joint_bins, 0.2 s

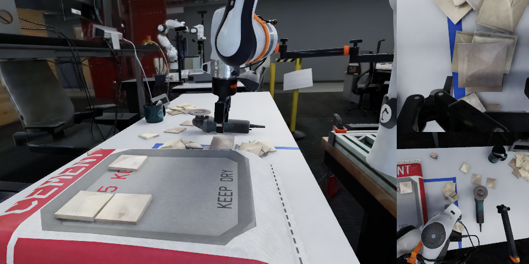R joints -7 15 -19 -151 4 173 -26, 396 -223 88, 8 -11 -99, 7 99 -11, 89. Camera 307 488 310, 22 -92 -31, -97 -22 -6

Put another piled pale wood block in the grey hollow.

117 142 139 133 130 137 126 255
